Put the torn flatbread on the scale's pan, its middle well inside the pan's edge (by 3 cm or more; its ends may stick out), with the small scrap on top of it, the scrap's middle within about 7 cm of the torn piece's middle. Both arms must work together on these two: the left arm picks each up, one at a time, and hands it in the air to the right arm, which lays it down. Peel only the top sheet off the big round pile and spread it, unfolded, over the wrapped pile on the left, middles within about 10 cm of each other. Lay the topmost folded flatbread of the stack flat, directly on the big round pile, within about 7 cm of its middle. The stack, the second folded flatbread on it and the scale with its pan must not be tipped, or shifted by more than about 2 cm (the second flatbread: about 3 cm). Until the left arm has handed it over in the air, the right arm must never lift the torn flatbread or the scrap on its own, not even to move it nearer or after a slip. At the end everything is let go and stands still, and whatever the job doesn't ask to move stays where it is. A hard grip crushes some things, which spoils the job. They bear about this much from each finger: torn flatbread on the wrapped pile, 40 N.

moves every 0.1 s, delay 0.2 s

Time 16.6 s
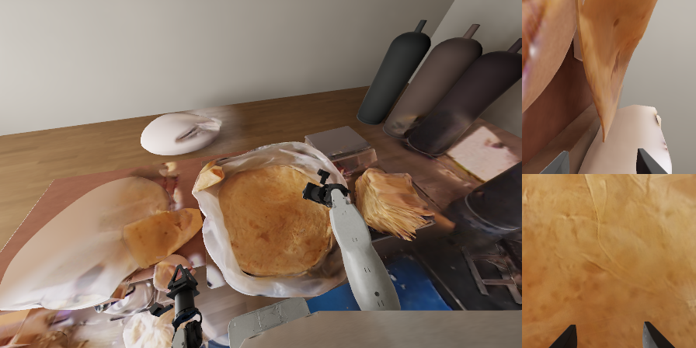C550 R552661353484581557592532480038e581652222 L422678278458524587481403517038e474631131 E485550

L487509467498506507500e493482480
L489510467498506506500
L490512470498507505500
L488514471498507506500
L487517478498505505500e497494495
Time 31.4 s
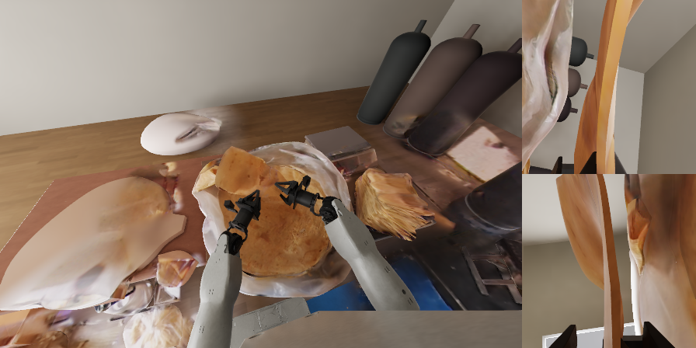C550 R513638346415512551506599487038e599649218 L497638341544491590471404505005e467652184 E485550

R500499501500499500467
R502499501500500500481
hold
hold
hold
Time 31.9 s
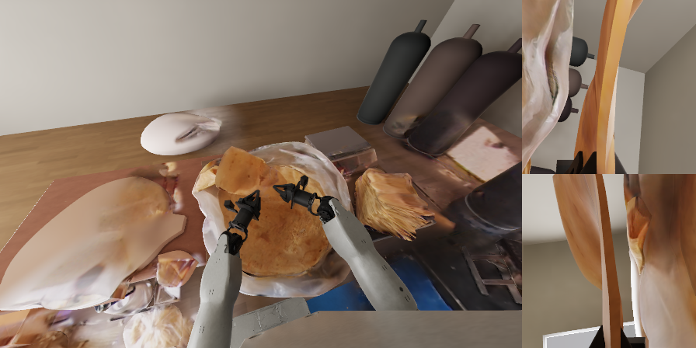C550 R512638347415512551506599486003e599649220 L497638341544492590471404505005e467652184 E485550

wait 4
L500499500500500500540
L500499500500500500540
L500500500499500500527
R498500498 L500500500499500500507
R498499498
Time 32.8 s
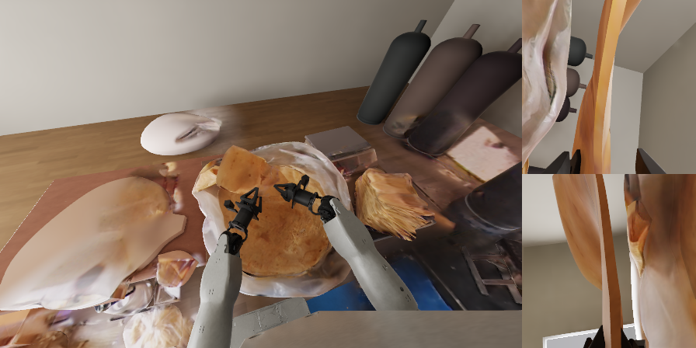C550 R513638347415512552506599486003e599649220 L497637341544491590471404504040e467652184 E485550

R498499499
hold
L499499498
L498500495
R501499501 L493501484
